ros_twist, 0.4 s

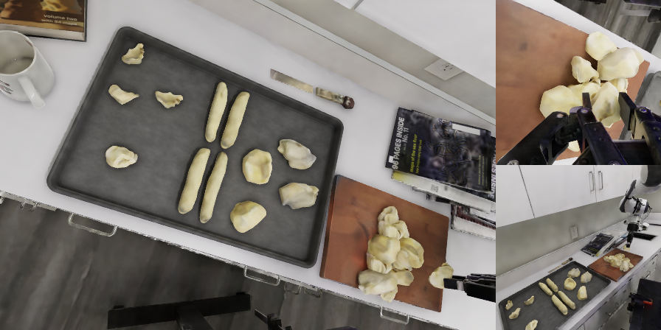R 294 -467 142, 9 51 -85, -4 86 51, 33. Camera 449 200 724, 19 -32 -93, -7 -95 32

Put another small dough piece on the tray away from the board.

twist: {linear: {x: 0.001, y: -0.001, z: 0.001}, angular: {x: 0.01, y: -0.01, z: 0.01}}
gripper: {position: 0.000}
